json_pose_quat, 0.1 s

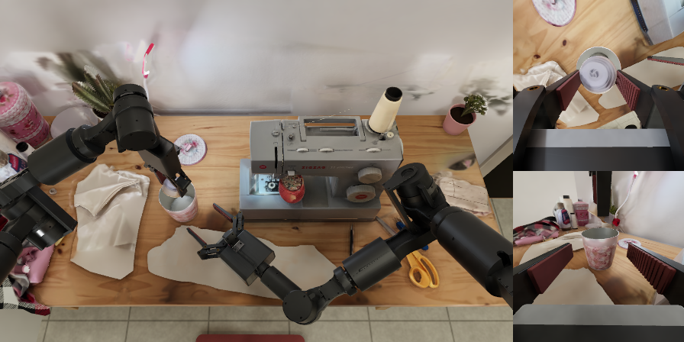R 380 118 110, 66 72 -22, 74 -68 0, 84. L 449 191 159, 0 -2 -100, -56 -83 1, 57. Camera 24 -28 1050, 47 0 -88, 1 -100 0
{"right": {"position": [0.380, 0.118, 0.110], "rotation": [0.252, -0.716, -0.313, -0.572], "gripper": 0.084}, "left": {"position": [0.449, 0.191, 0.159], "rotation": [0.007, 0.957, -0.290, 0.004], "gripper": 0.057}}

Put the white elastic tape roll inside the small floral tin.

{"right": {"position": [0.380, 0.118, 0.111], "rotation": [0.252, -0.716, -0.313, -0.571], "gripper": 0.085}, "left": {"position": [0.446, 0.187, 0.160], "rotation": [0.004, 0.956, -0.292, 0.002], "gripper": 0.052}}
